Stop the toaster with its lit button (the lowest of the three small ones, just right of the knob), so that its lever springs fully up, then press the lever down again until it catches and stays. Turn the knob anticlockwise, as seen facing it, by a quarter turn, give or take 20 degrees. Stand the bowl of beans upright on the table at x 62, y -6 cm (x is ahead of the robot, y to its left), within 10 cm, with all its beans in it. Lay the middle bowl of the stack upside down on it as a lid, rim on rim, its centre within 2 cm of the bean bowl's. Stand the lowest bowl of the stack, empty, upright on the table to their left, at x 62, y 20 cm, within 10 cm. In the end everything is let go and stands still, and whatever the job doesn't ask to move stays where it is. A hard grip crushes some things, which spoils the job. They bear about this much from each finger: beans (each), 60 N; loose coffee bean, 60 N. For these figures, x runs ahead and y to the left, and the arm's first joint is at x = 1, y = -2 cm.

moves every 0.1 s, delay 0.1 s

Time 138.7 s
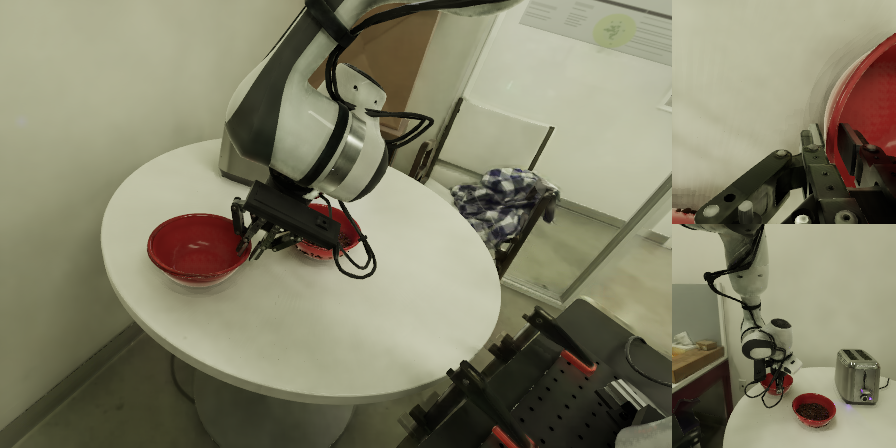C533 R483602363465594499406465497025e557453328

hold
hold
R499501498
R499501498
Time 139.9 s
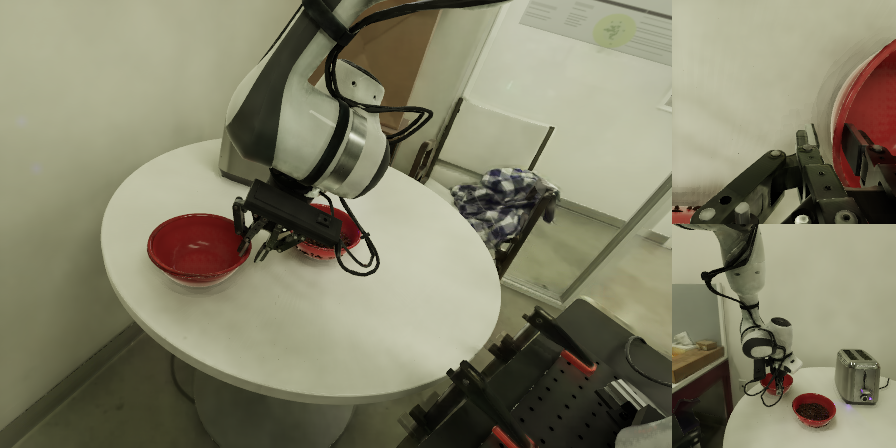C533 R485601363471596498404471498024e554450322

R496490499501499490500
R497494500501499492500
R499498502501499494500
R500501503501499497500
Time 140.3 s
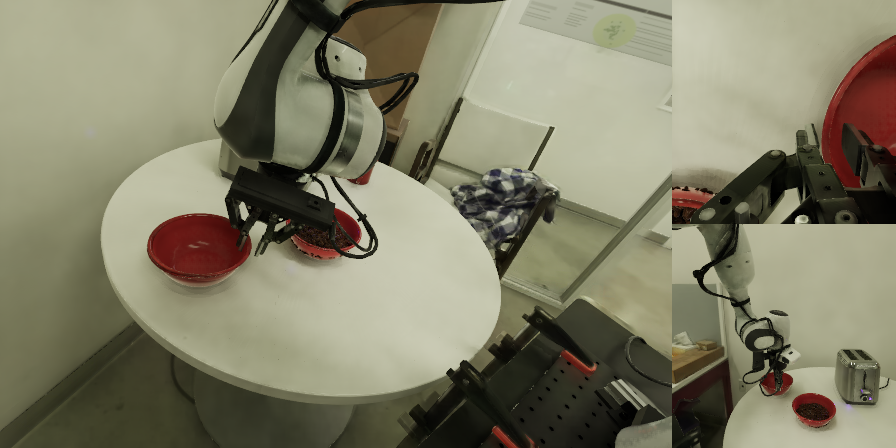C533 R485598362480598499402480498024e550448313

R500504504
R499504504
R498504503
R498504502
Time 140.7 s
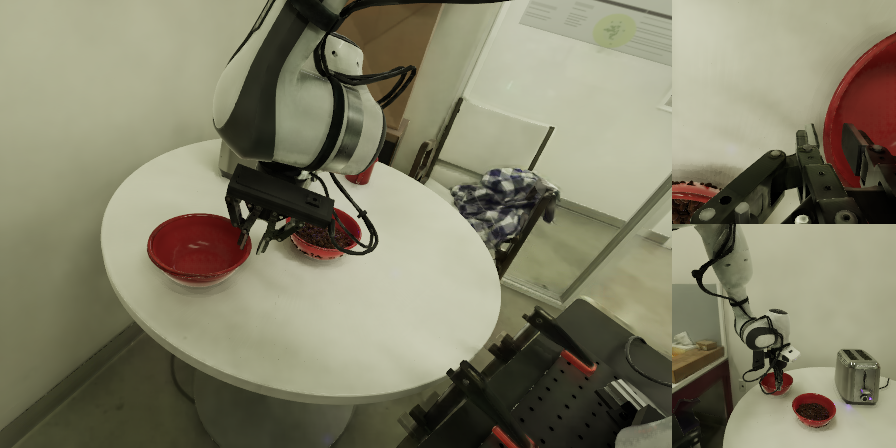C533 R485597363481598499402481498024e550447312

R497504501
R497504502
R497504502
R498504502
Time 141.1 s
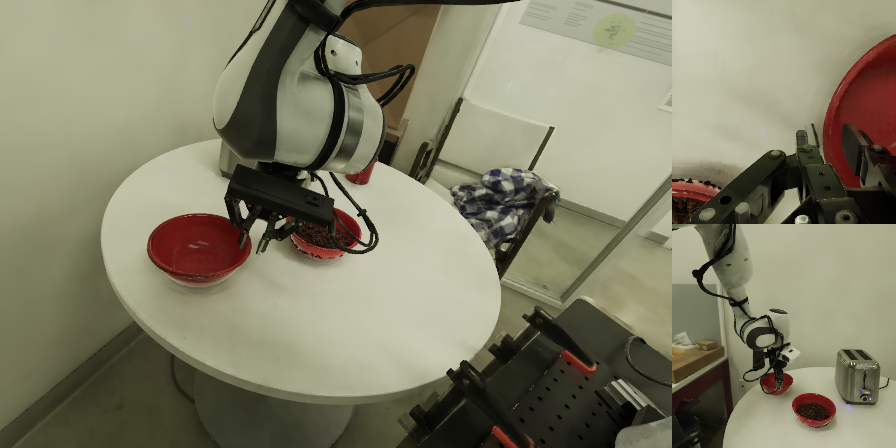C533 R485597363481598499402481497024e550448312

R499505501
R499504501
R499503501
hold
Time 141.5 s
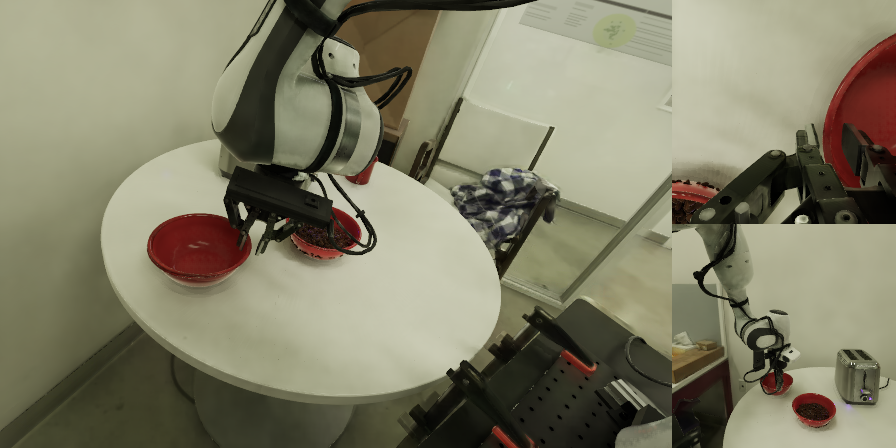C533 R485599363481598499402481497024e549448312

hold
hold
hold
hold
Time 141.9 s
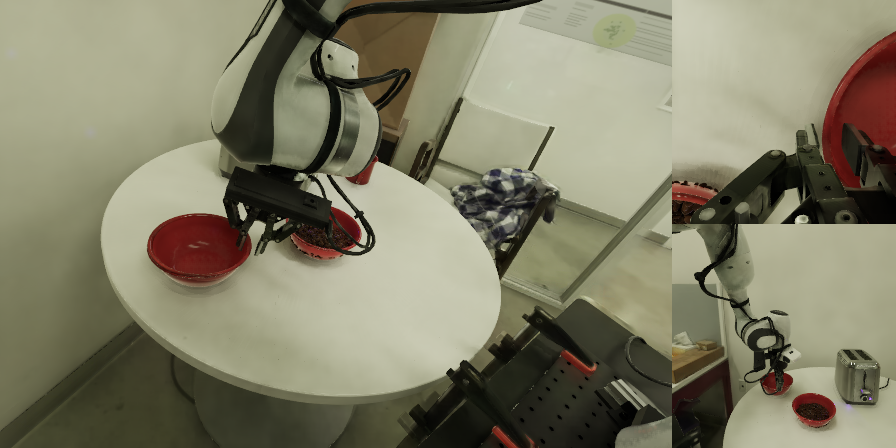C533 R484599363481598499402481497024e549449313

hold
hold
R501499500500500500476
R501499500500500500476
R501499500500500500479
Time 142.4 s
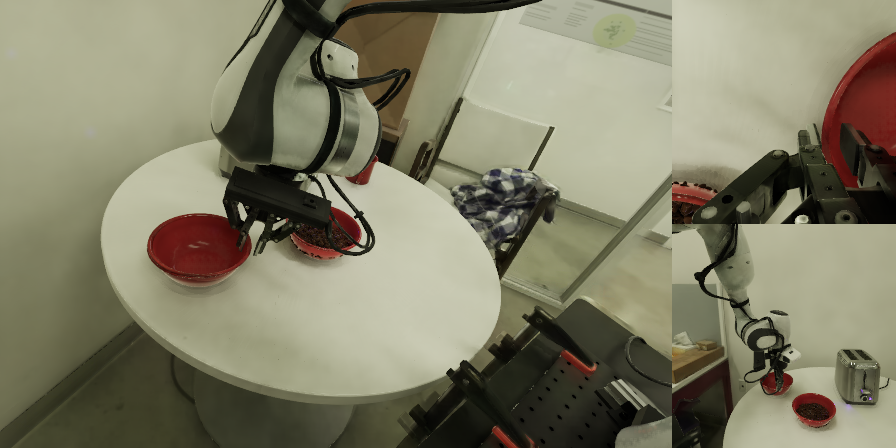C533 R484599363481598499402481497011e549449313

R501499500500500500489
R501499500500500500493
R501499500500500500493
R501499500500500500493
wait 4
R501494500501500497493
R501490500501500494493
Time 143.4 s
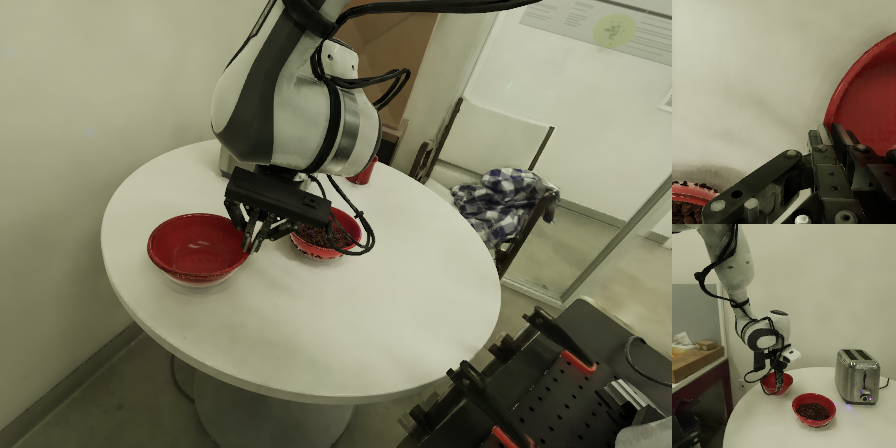C533 R484599363481598499402481497007e549449312

R502480500501500487493
R502471499501500481493
R501466498501501477493
R501465497501501475493
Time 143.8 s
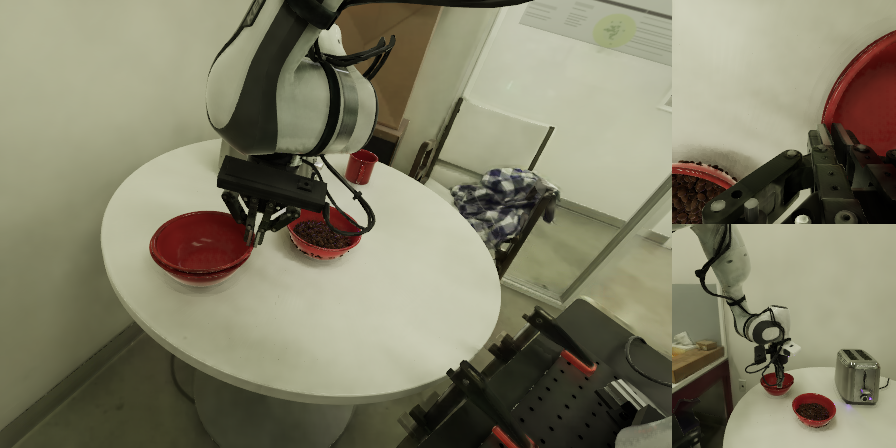C533 R486593364496600499400496496007e547447306

R499471498502501475493
R497476501503501475493
R494487503503501478493
R490495505503500481493
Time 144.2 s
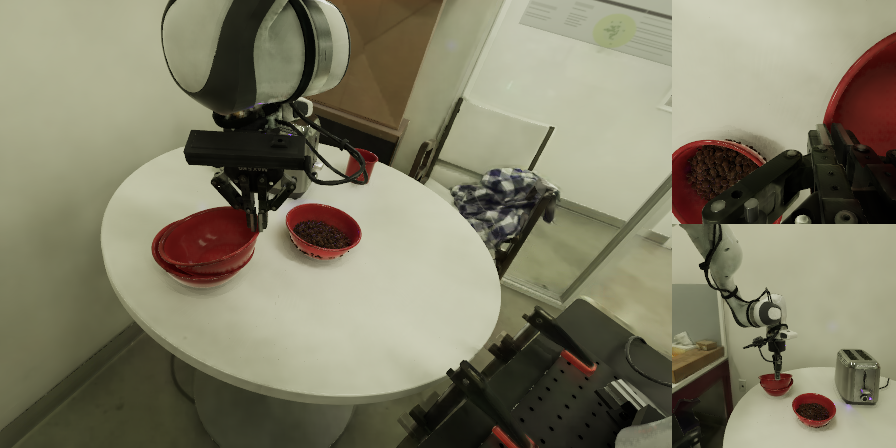C533 R488584362521598498402521497007e544448299

R489502506503500485493
R489505505503499489493
R490505504503499493493
R492503502503499495493
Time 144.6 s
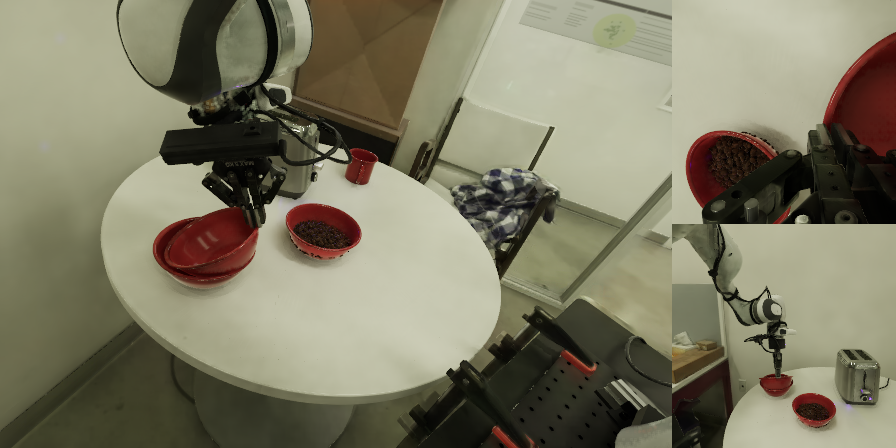C533 R487585363531595499405531497007e541453299

R493500501503499497493
R493500500502499497493
R494500500502499498493
R494501500502499498493
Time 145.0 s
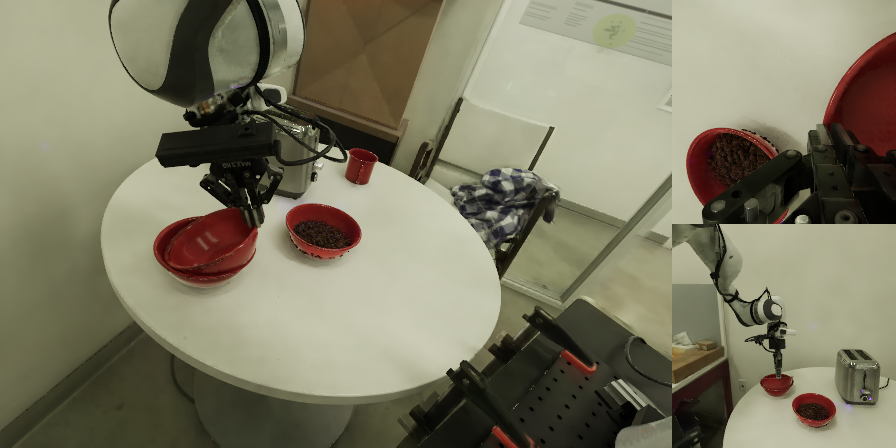C533 R486584363533594499406533497007e539455298

R494501500
R495501499
R497501499
hold
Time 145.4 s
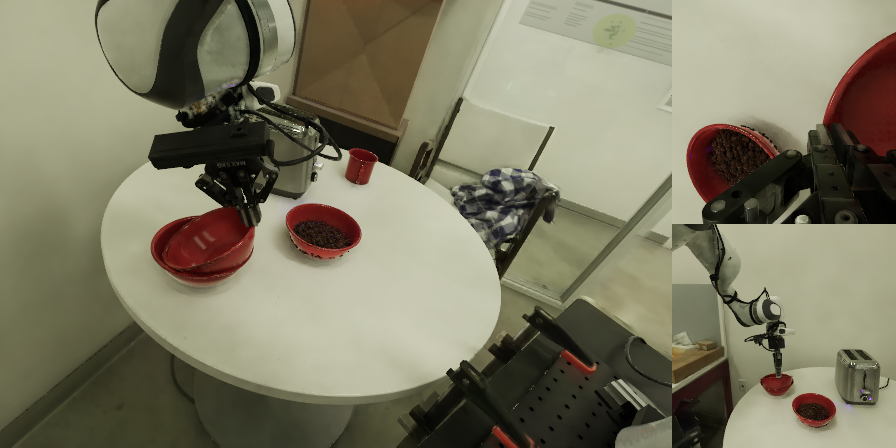C533 R485584363534594502406534497007e538456297

hold
hold
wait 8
R501501499500501500521
R501501499500501500521
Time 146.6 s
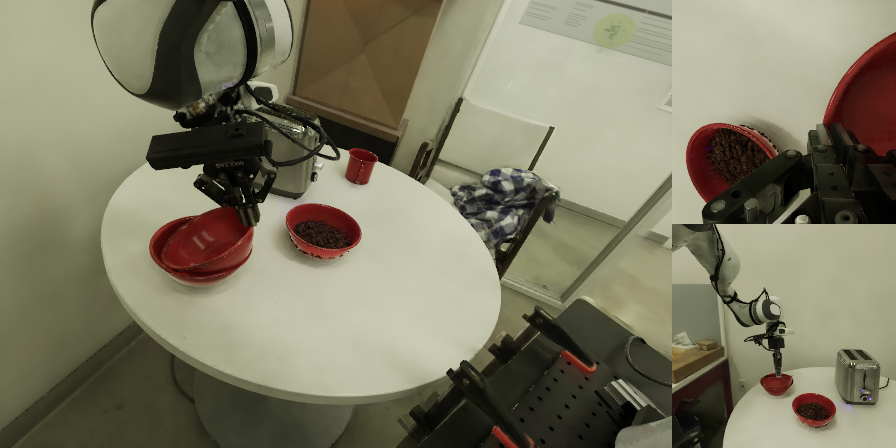C533 R485584363534594502406534497007e538456297

R501501499500501500521
R500500499500500500511
R499498500
R498497500
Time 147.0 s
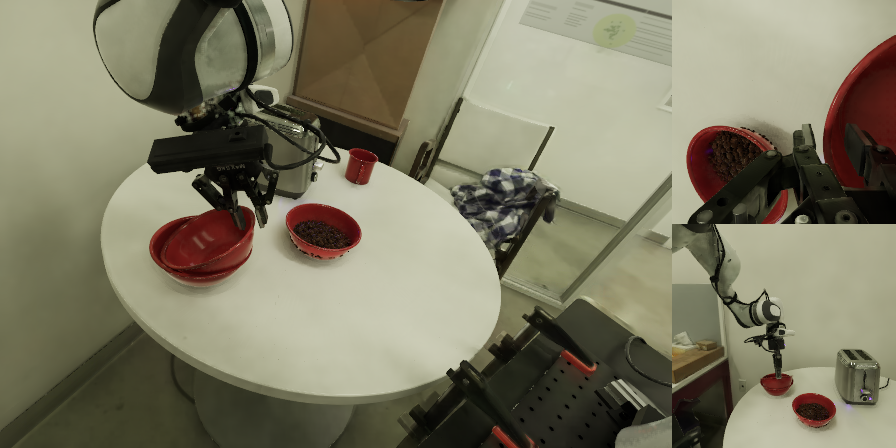C533 R485585363535594501406535497028e538457297

R498497500
R498497500
R498497500
R498497500
R498497500
R499497500
R499496499498500504500
R500495499496500507500
R501492498492501516500
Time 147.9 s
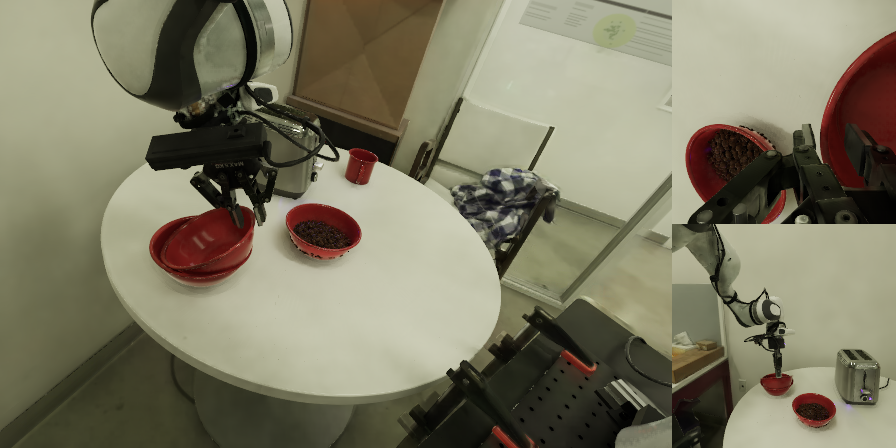C533 R484584364533594501406533498028e539455298

R503489497488501524500
R507487496484500531500
R510484494483499536500
R513486493485498539500
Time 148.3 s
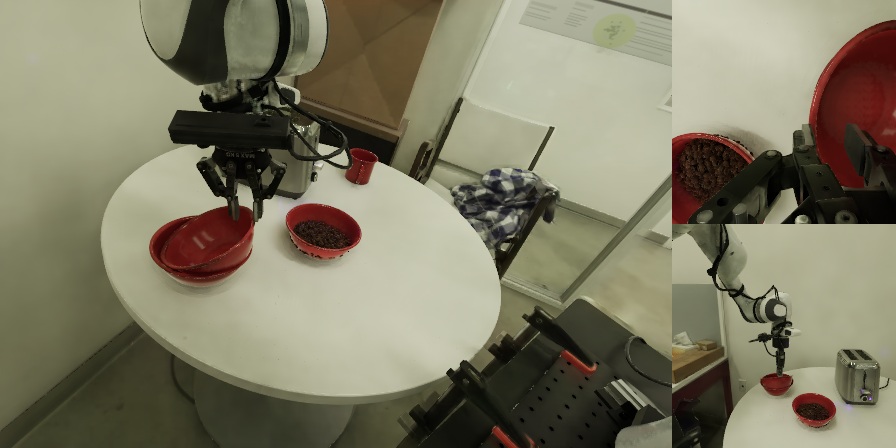C533 R482583365506599488400506497028e546448305

R515489492487498540500
R517493491493498540500
R517497493498499540500
R517500494503501536500
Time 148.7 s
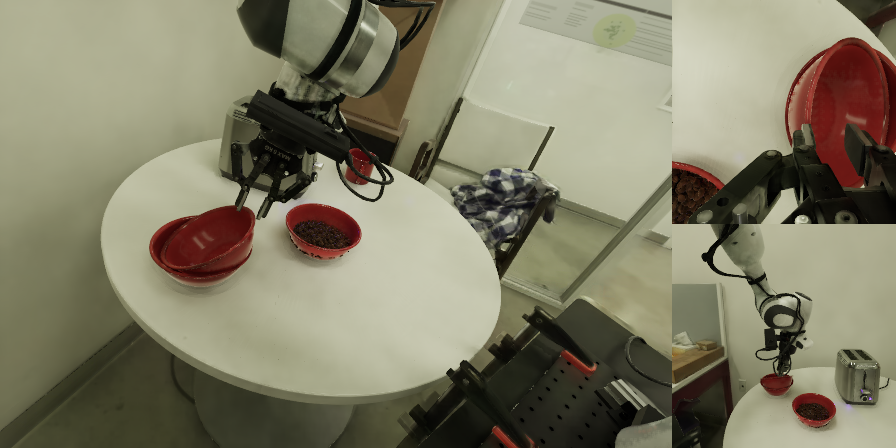C533 R483580364464590475407462500028e559440316

R516501495505502527500
R515502496506503525500
R512501496506502518500
R511502498508505522500
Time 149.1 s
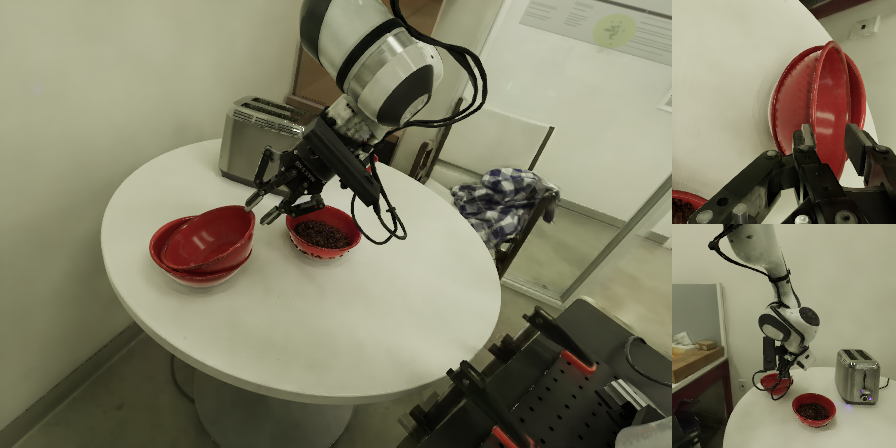C533 R485581364437576480423437502028e568439324

R510503498509507527500
R510504498509507528500
R512507500509507527500
R511509502508506520500
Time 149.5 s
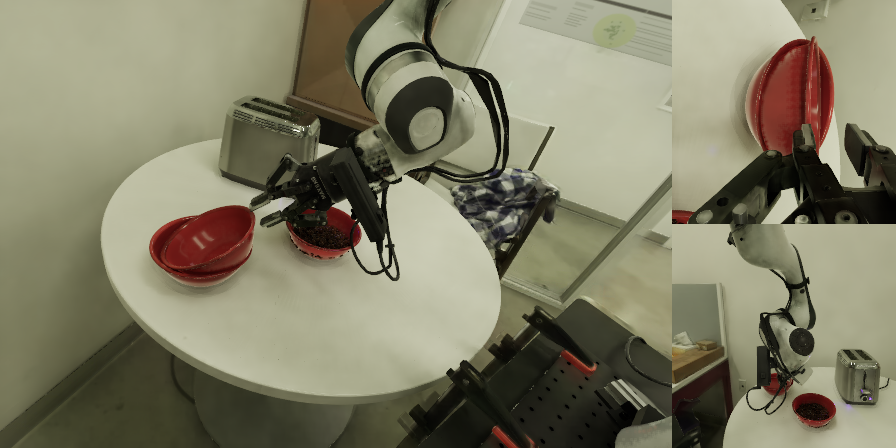C533 R486580363418557491443418501028e573440329

R508509500506504514500
R504507498504502507500
R502506496502501504500
R501505496
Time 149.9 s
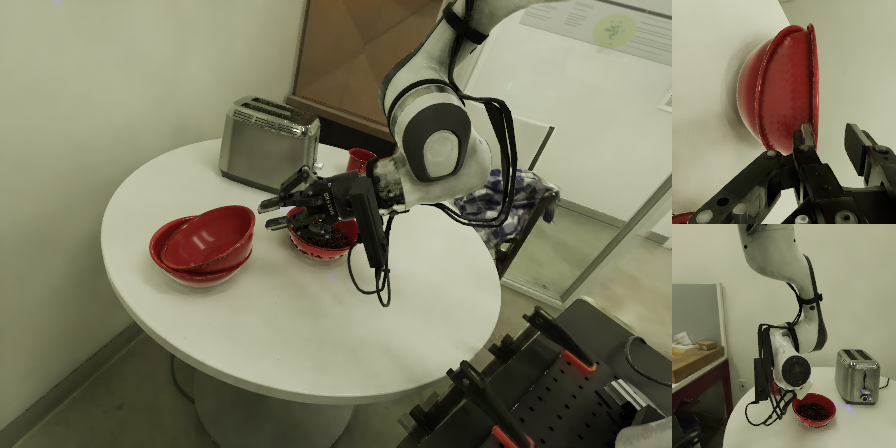C533 R488580364412547497453412499028e576442333

R502505496
R504506497
R504506498
R503505499
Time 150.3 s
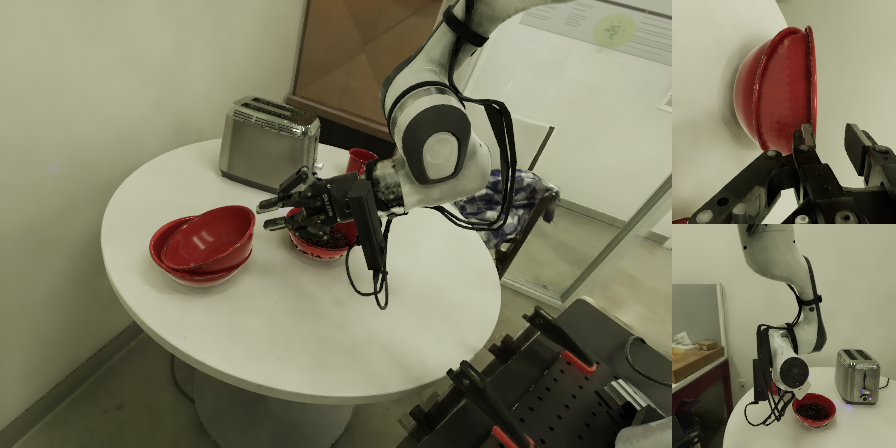C533 R488581363412547497453412499028e576442333

R502503500
hold
hold
hold
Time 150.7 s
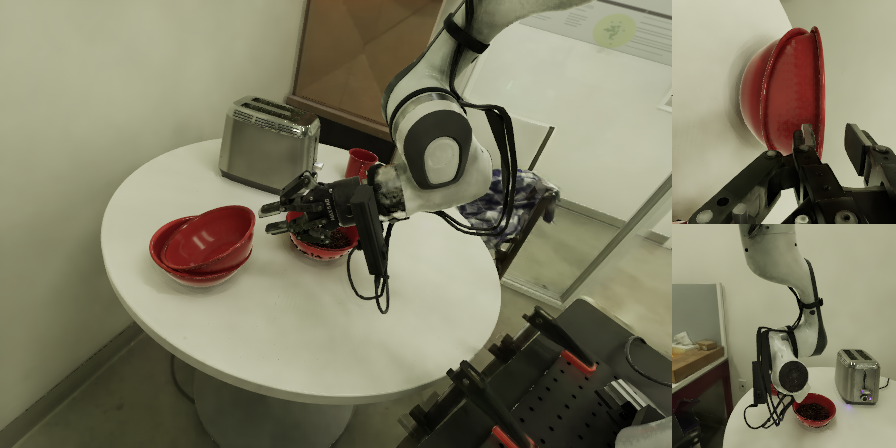C533 R488582363411546497454411499028e576443334

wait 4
R498501501
R496502501
R493504501
R490506501501499500500
R491507501
R490509501
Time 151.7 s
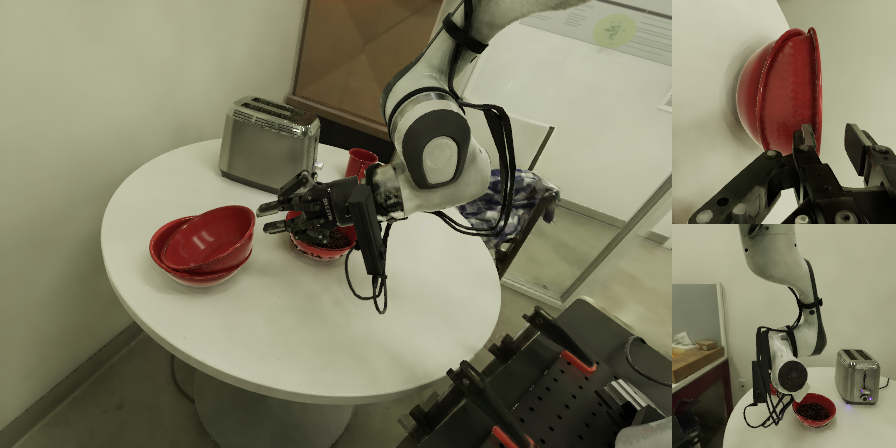C533 R487582363411546497454411499028e576443334

R489511501
R489511501
R489510501501499499500
R490510501
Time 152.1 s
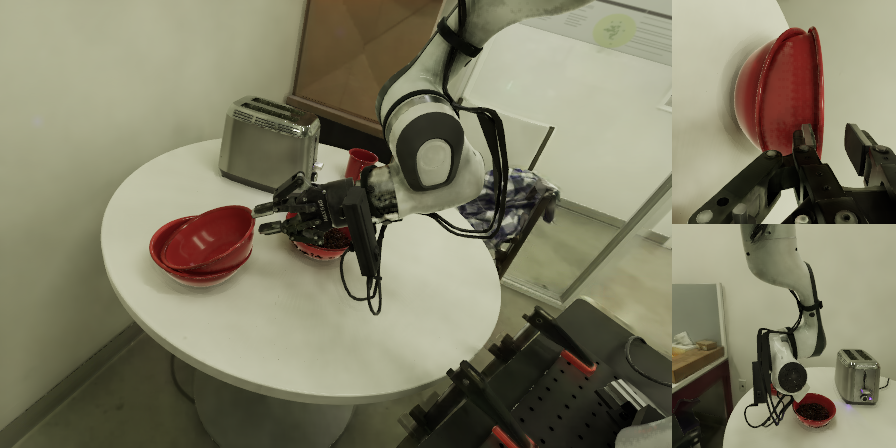C533 R485583363411545497455411498028e575445335

R492509501
R494508501
R495507501
R496506501
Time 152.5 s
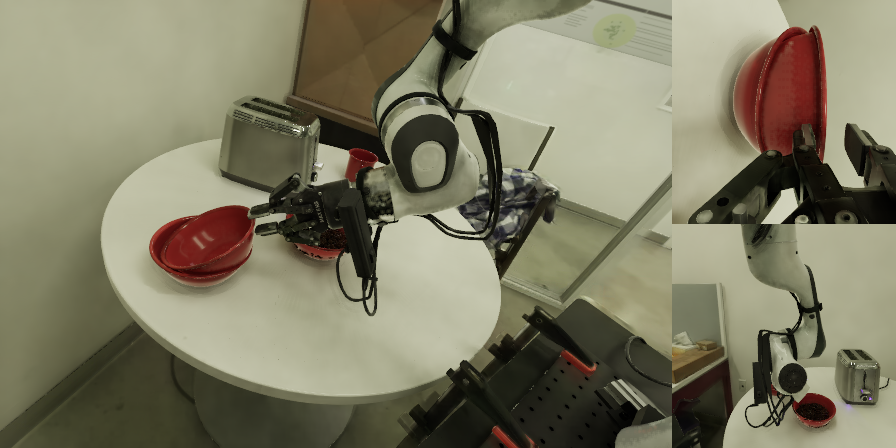C533 R484584363411545497455411498028e574446335

R497506500
R499505501
R501504501
R501502502
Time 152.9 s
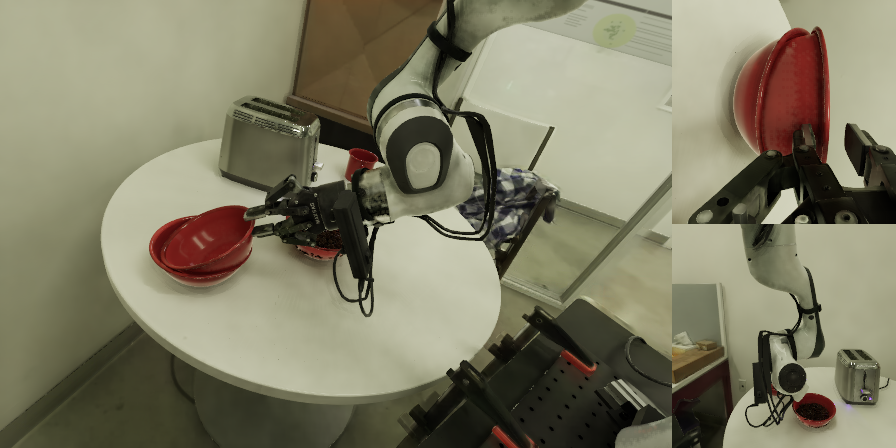C533 R483585363411546496454411497028e573447335

hold
hold
hold
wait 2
R501499499500500500472
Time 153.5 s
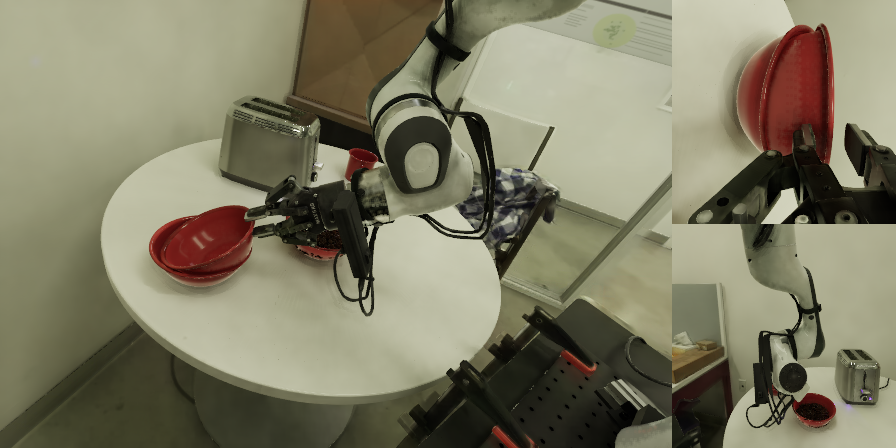C533 R483585364411546497454411497028e573447335

R501499499500500500472
R501499499500500500475
R500499499500500500485
R500499498500500500494
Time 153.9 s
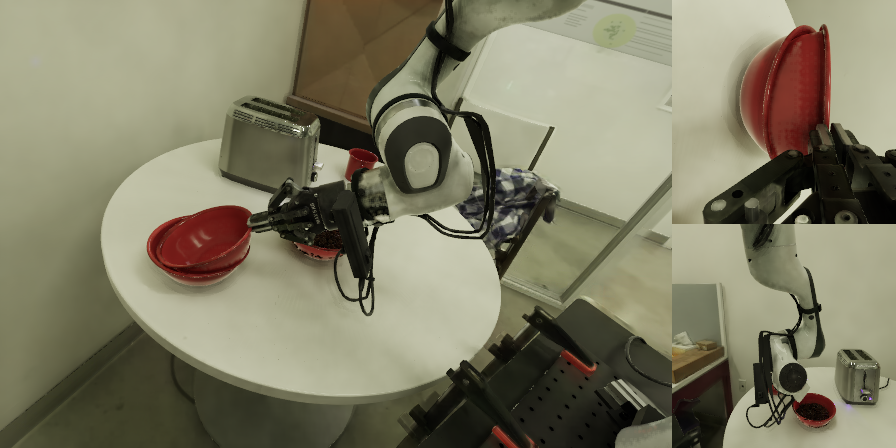C533 R483585364412546497454411497006e573447335

R500499498500500500495
R500499499500500500495
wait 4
R501496499
R501493499
R501484499
R501476499
R501470499
R501467498
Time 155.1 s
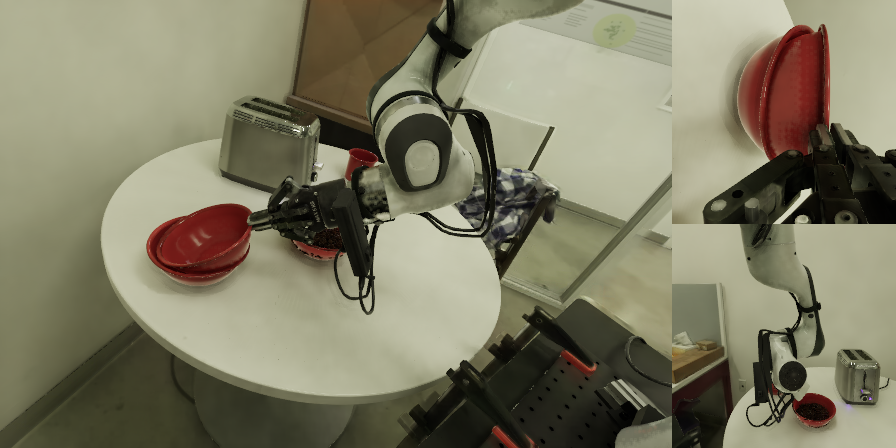C533 R483583364412547497453412496006e573445334

R501470497
R502475497
R502482496
R502488497
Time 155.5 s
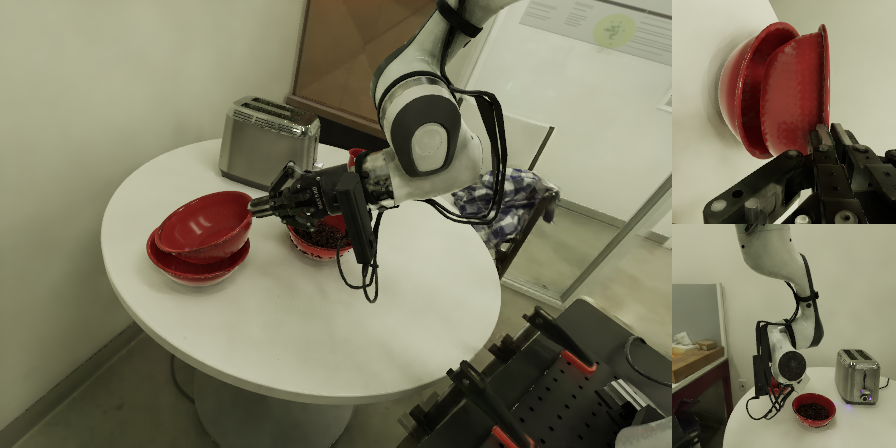C533 R483577364412547498453412496006e574441331

R502491497
R501492497
R501492498
R501491498
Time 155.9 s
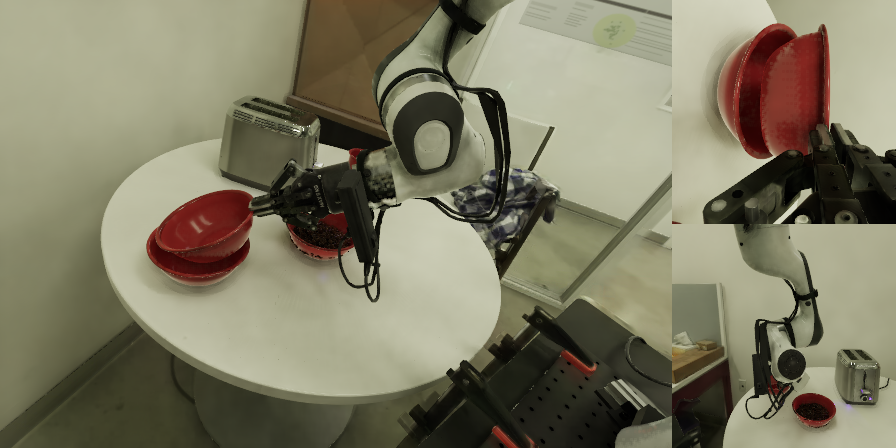C533 R483577364412547498453412496006e575440330

R501492498
R501493498
R501496499
R502499500
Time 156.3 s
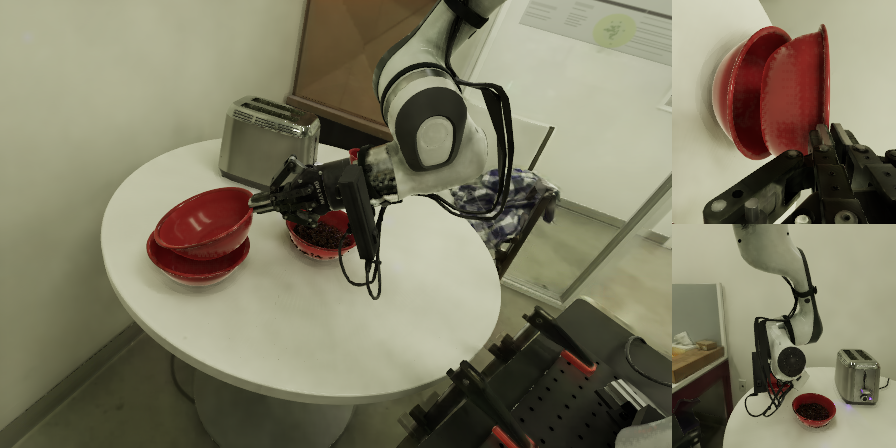C533 R483575363412547497453412497006e575439330

hold
R501501501
R500501502
hold
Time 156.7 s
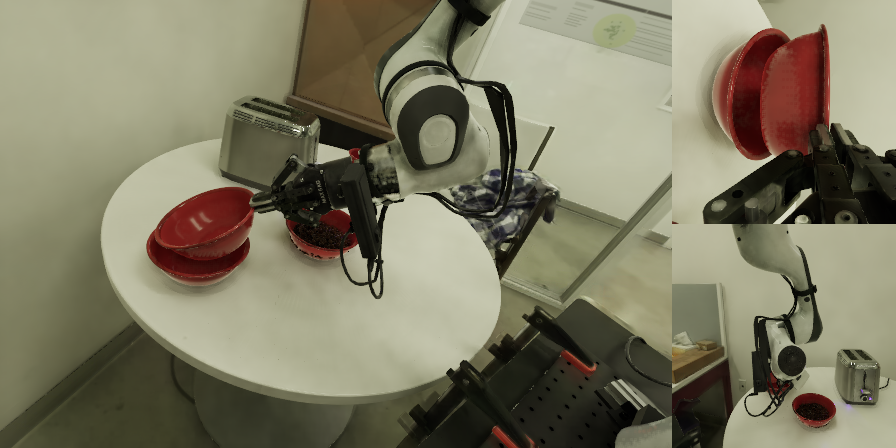C533 R483575363412547497453412497006e575439329

hold
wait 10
R501498502498501501495
R503494503495502501495
R507484505488506501495
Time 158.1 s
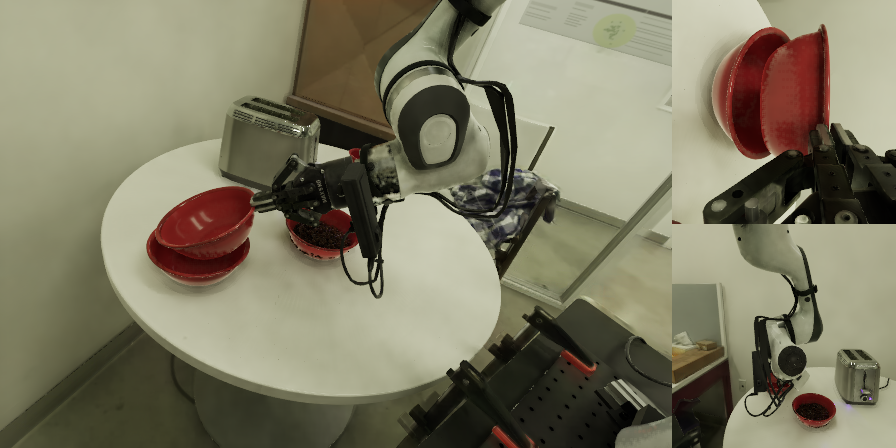C533 R484575364412547497453412498006e576438330

R511475507482509502495
R517468510474514503495
R524463511467516504495
R529466509462518504495
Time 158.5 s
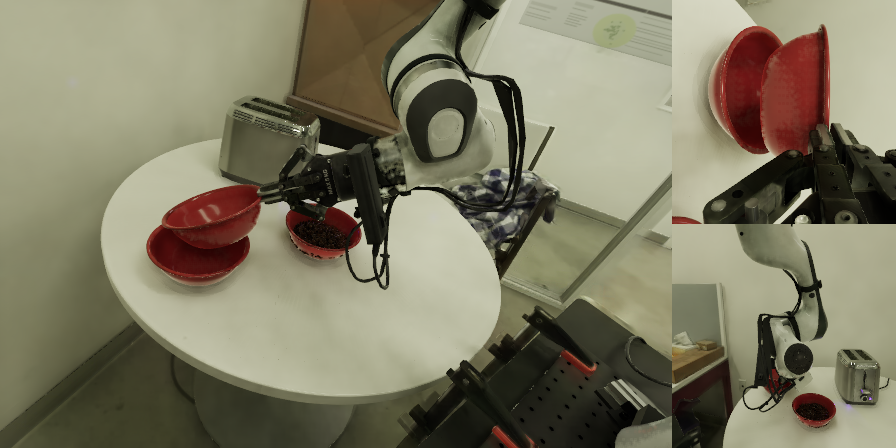C533 R486570368411545497456414524006e580437330

R533471508459519505495
R533477506457520505495
R532482506456519505495
R532486506455518504495
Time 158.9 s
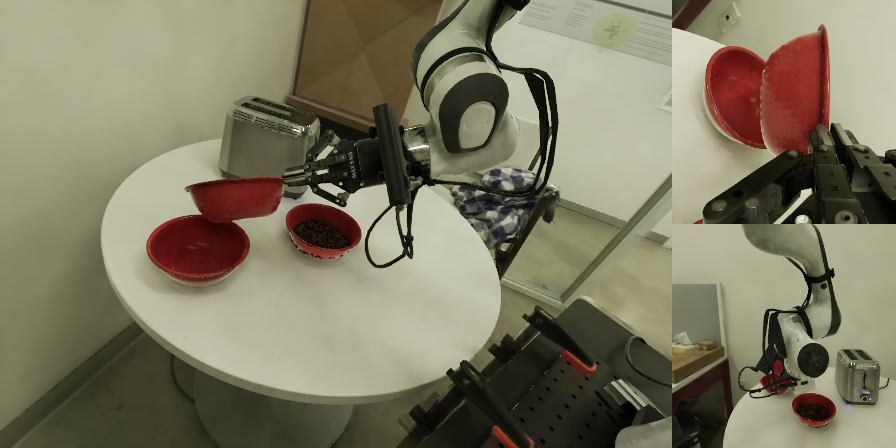C533 R495565373409540497468431565006e586434330

R531488507454518504495
R531490508454518504495
R530491509454517505495
R530494509454516505495
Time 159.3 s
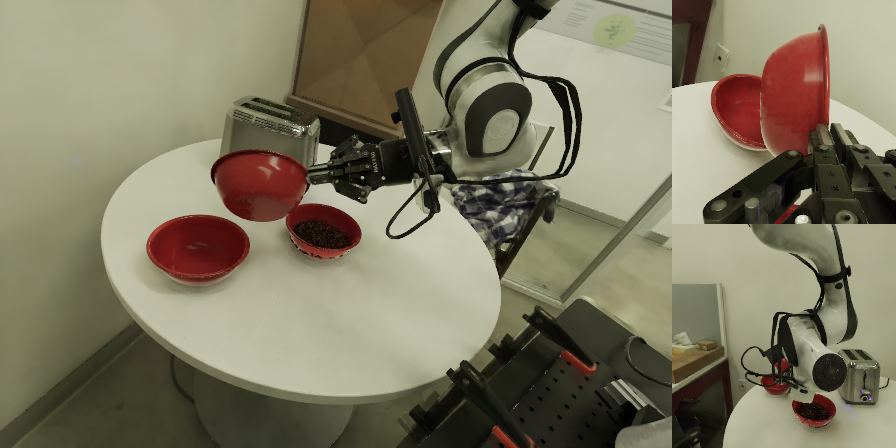C533 R504563377407536497484467593006e592434332

R530497510453516505495
R529501511453515505495
R528504512453515505495
R527506513453514505495
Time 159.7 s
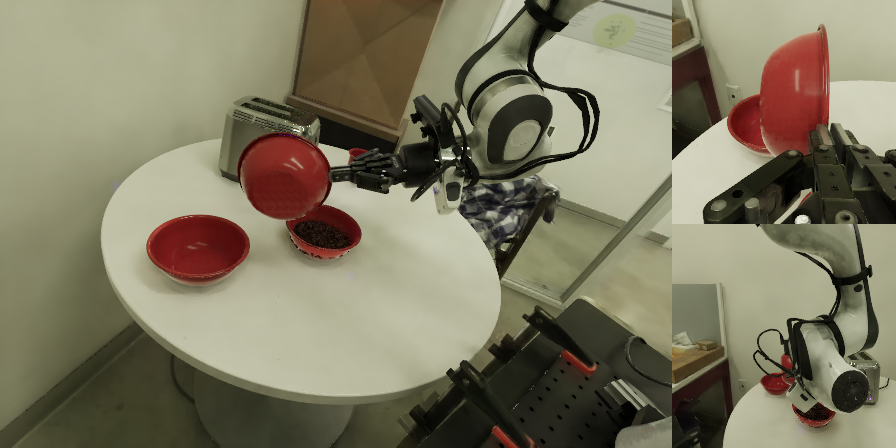C533 R513563380405532496498506600006e596435334

R526508516452514505495
R525511517452513505495
R525513518452513505495
R525515518452513506495
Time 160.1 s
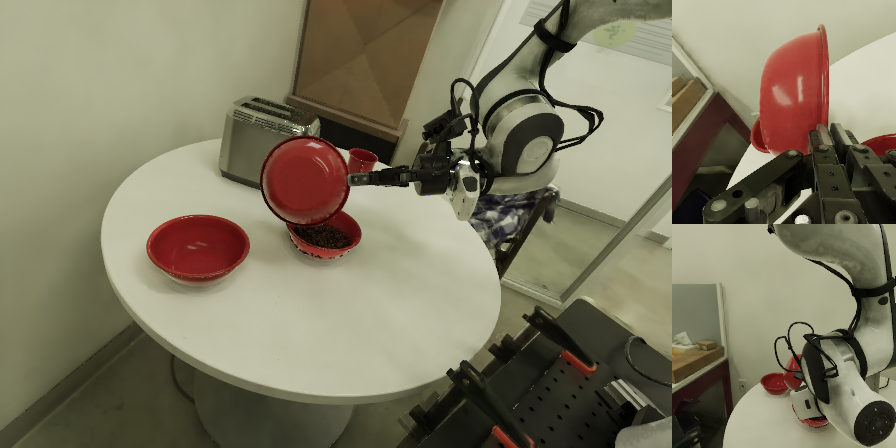C533 R522566385404528496513556582006e601440340

R526517518452512506495
R526519517453511506495
R525521518454510506495
R522521516458508505495
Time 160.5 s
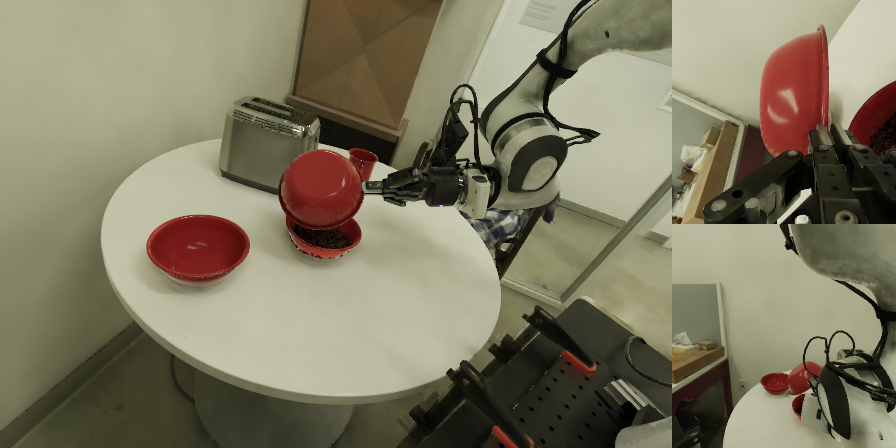C533 R531572390403522497519587545006e605447345

R520520515462507505495
R515516512469505504495
R512513511474504504495
R508508508481503504495
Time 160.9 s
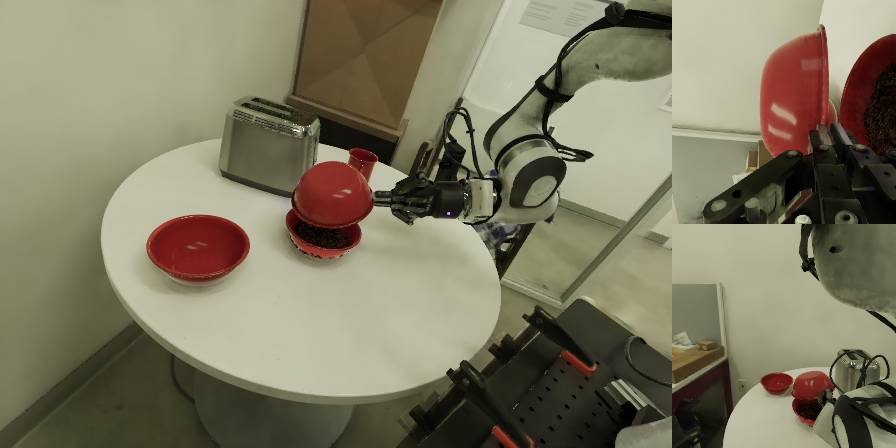C533 R537578393402519497519598512006e608454350

R506505506486502503495
R503502503492501503495
R502499502495500502495
R501498501497499502495
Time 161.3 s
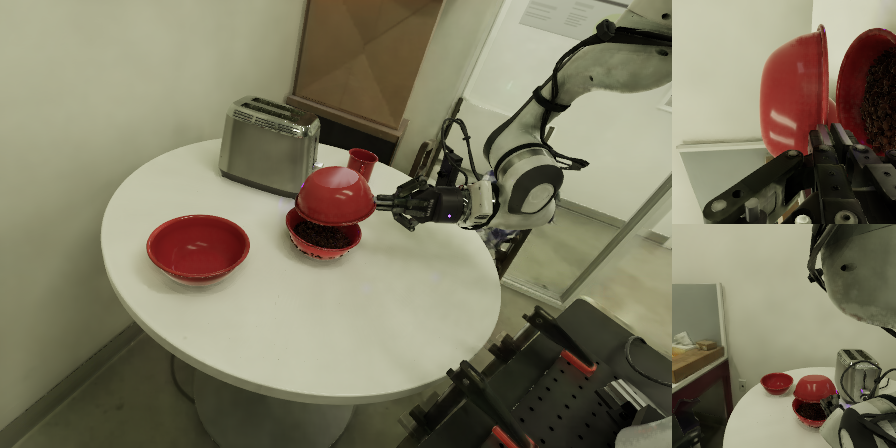C533 R538580395402518497518598501006e609457352

R501497501
R501497501
R501498500
hold
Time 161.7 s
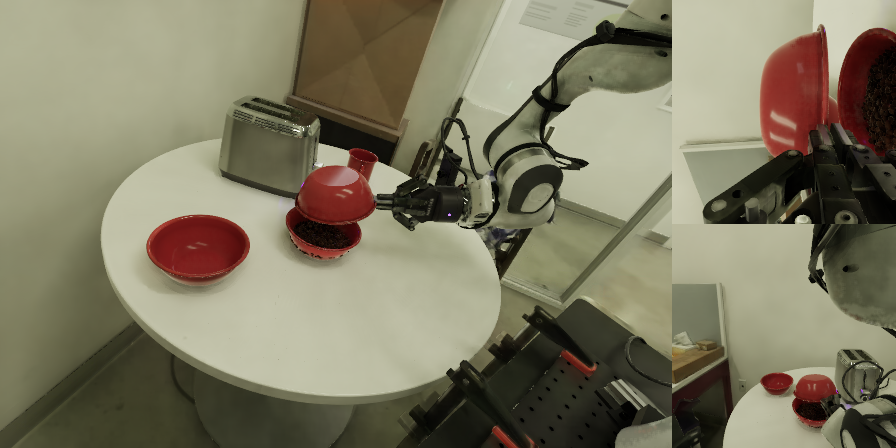C533 R538579395401517497517599500006e609457352

hold
hold
hold
hold
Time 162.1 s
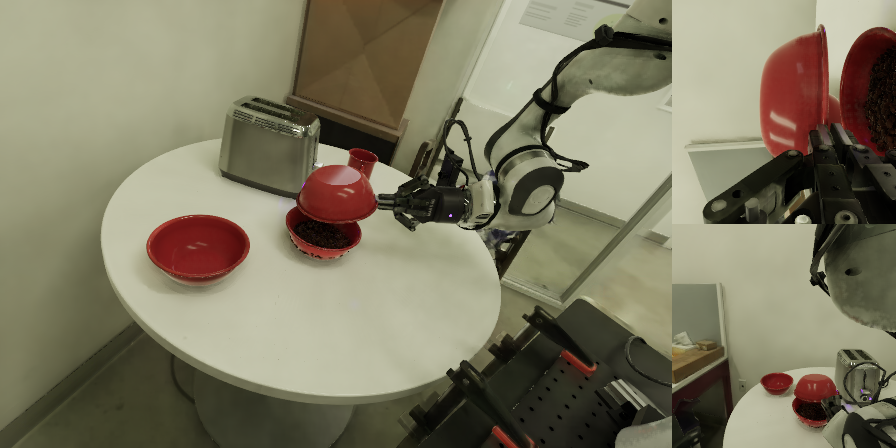C533 R538579395401515496515599500006e609458352

hold
hold
hold
hold
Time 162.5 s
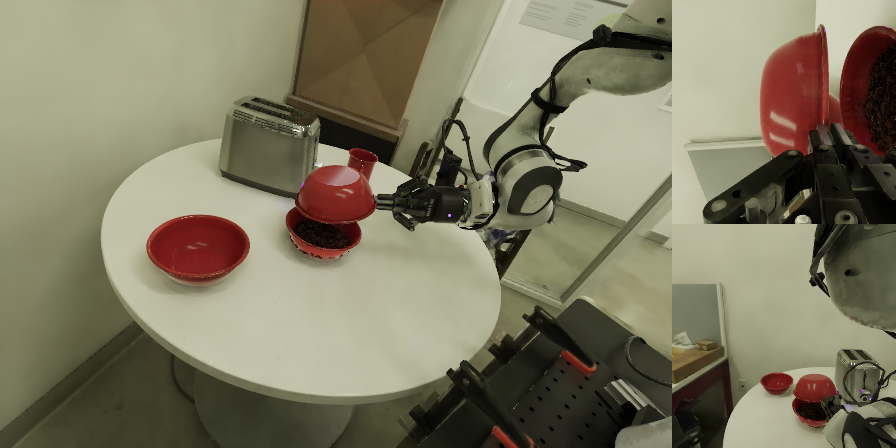C533 R538579395401516496516599500006e609458352

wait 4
R500502500500501501495
R500506500
R501515500500501503495
R501524501500501505495
R501521502501501505495
R501524502501501506495
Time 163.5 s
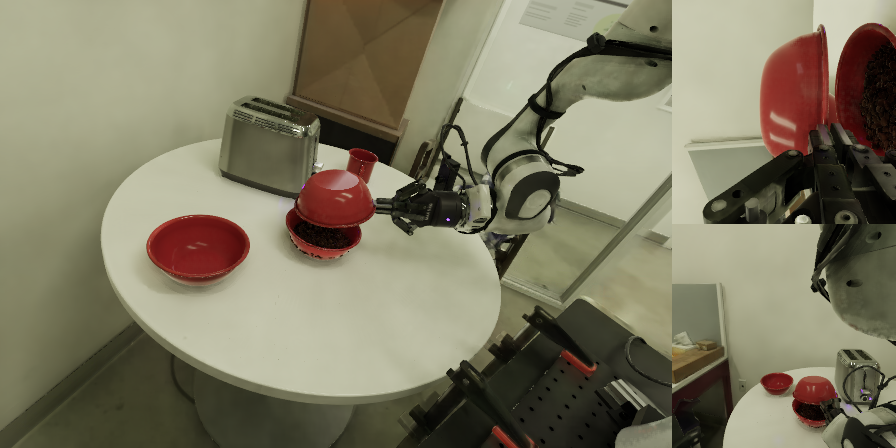C533 R538583394401514496514599498006e609462354

R501522503502501506495
R501521504503501506495
R502517504503501505495
R502514504503501505495
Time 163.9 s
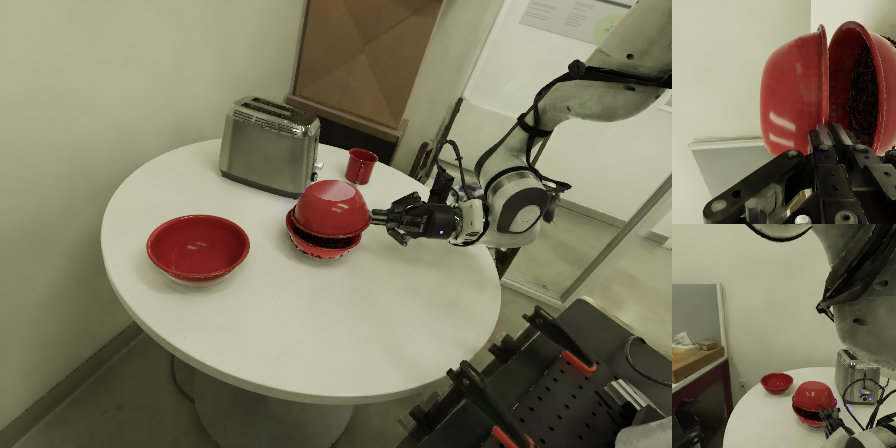C533 R538589394401511496511599497006e609469357

R502511503503501504495
R502510502503501504495
R502510502503501503495
R502508501503501503495
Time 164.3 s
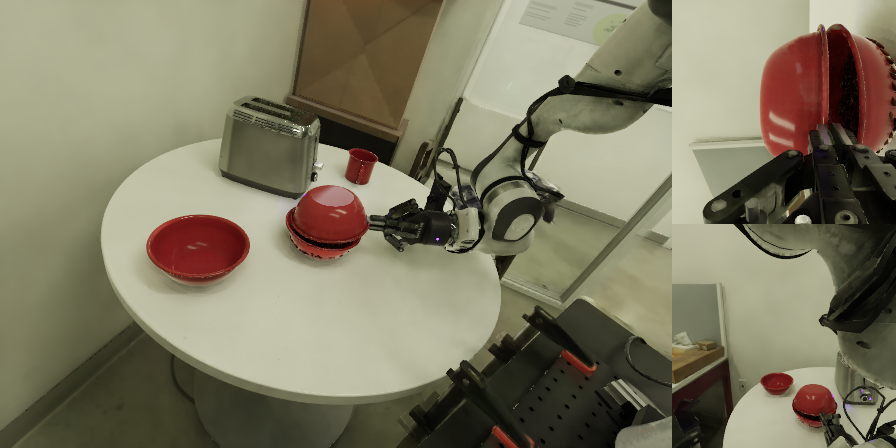C533 R538592395401509496509600497006e610473358

R502507501503501503495
R502506501503500503495
R502505501503500502495
R502504501502501502495
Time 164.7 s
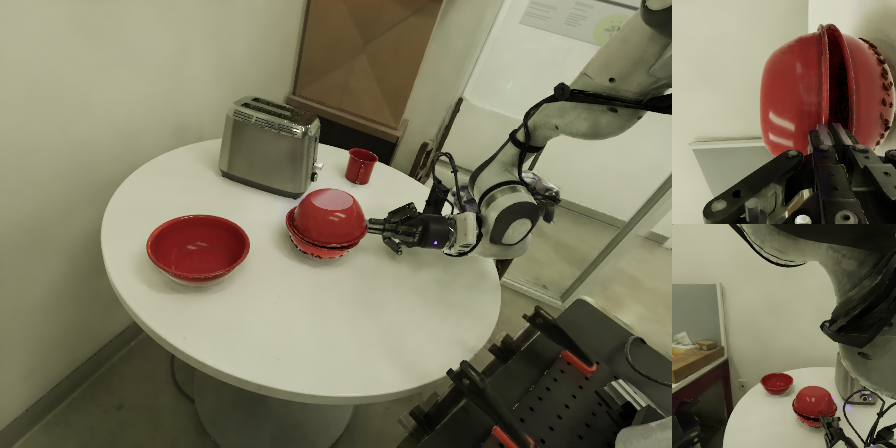C533 R538594395400508496509600498006e610475358

R502503501
R502503501
R502503501
R502503501
R502503501
